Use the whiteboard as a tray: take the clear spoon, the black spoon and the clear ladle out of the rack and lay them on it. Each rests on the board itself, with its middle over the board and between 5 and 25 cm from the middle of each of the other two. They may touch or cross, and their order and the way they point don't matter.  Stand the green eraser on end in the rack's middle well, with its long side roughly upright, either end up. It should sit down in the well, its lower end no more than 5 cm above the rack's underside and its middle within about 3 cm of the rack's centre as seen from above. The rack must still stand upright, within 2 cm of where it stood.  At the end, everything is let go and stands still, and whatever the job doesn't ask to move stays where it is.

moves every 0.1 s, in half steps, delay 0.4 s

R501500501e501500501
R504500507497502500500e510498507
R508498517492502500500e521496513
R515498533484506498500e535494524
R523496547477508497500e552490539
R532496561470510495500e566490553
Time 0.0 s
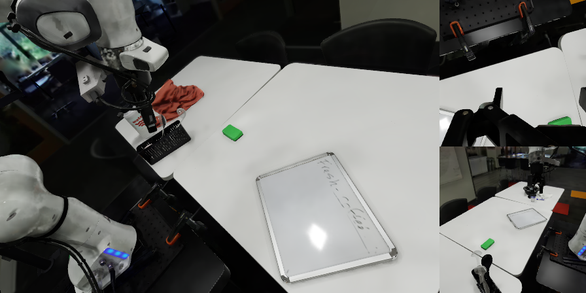C540 R417571373463593506461479590088e343472312

R539498574465510493500e577490570
R540502587461512491500e584494586
R538508602455514488500e586498603
R534512615454514484500e588506618
R527518628451516481500e582514632
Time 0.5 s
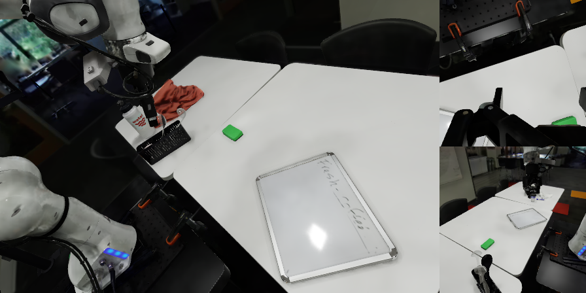C540 R418571381464593498465488593088e349472317

R515522639451516475500e575524645
R502528651452516471500e563536653
R490536661454516467500e552546662
R474542668457518461500e533558669
R463550671461518454500e514570674
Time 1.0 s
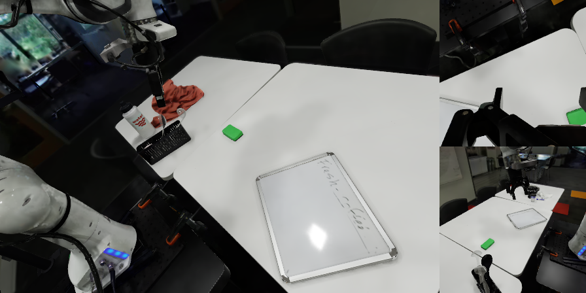C540 R421574402473594478473514595088e361473334

R448558671465518450500e494582671
R433564666470516446500e478592667
R419568660475514443500e461600658
R406572653481514443500e449608648
R394574643487512443500e438614634
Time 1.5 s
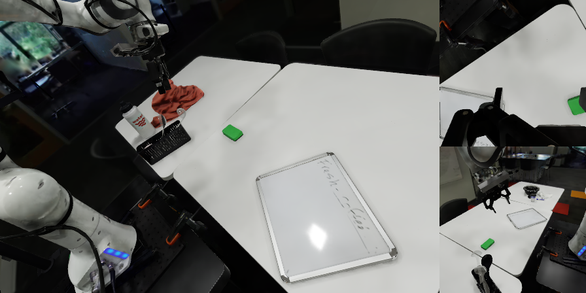C540 R411584434491591459488540591088e365481360

R387576630492512443500e429618619
R384576616499510445500e424618602
R381574602502508448500e423616587
R384570588506508452500e424612571
R390564574508506456500e429608559
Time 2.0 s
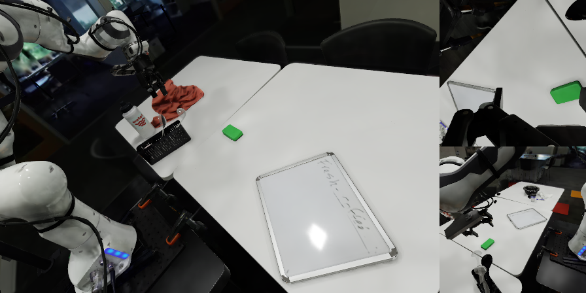C540 R388600460518585451509548587088e355496383

R402558560510506462500e436600546
R416548549512506466500e444588535
R432538539509506472500e456576526
R452524531509504477500e467564521
R471512525506504483500e481548515
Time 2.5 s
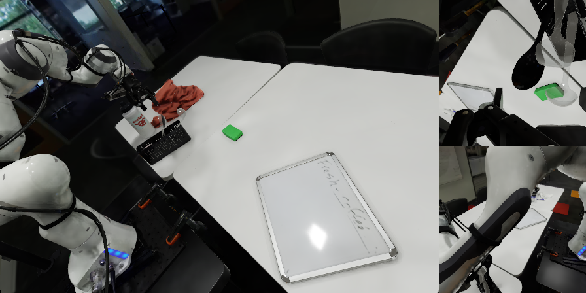C540 R363615474540579454524540589088e341513396

R490500518503504489500e491532511
R501492513501504493500
R507490510
R507488507
R508490506
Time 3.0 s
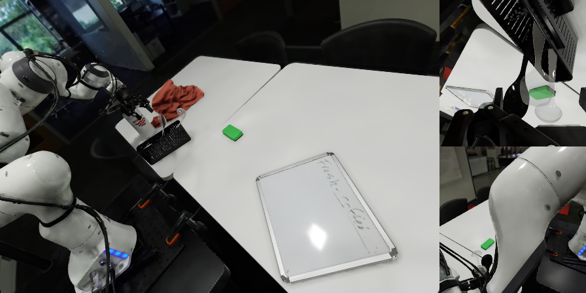C540 R352623478549576457529532590088e333522399

R507490504
R506494506
R501498504
hold
hold
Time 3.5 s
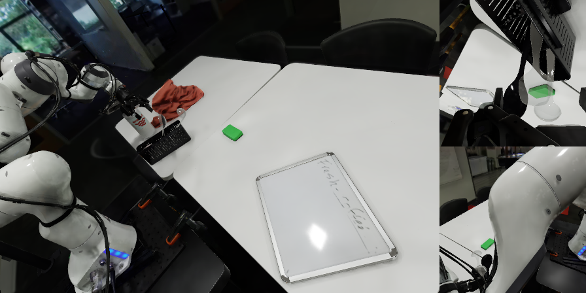C540 R352622479550575457530531590088e333524399

hold
hold
hold
hold
hold
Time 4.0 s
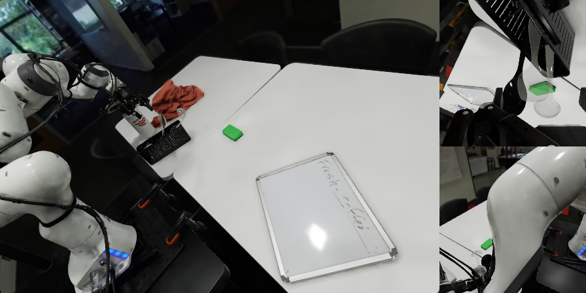C540 R353621480550575457531531590088e333525400

R510520490501500501460
R517540483503500500460
R526560478504498501460
R530574471504498501460
R530572468504498501466
